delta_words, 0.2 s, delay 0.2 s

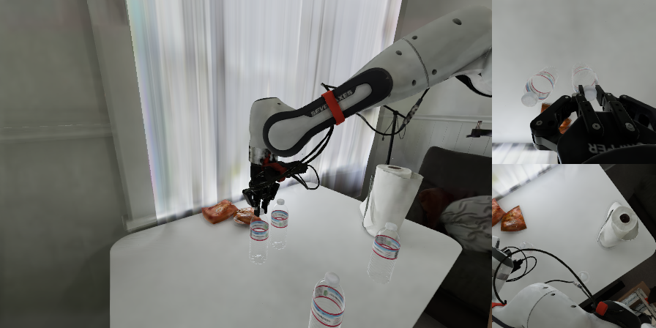R 51 335 568, -1 100 0, -81 0 -58, 27. Camera 533, 0 30 96, 100 -1 0

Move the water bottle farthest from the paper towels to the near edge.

R right 2 up 27 near 1 tipaway 0 close 27
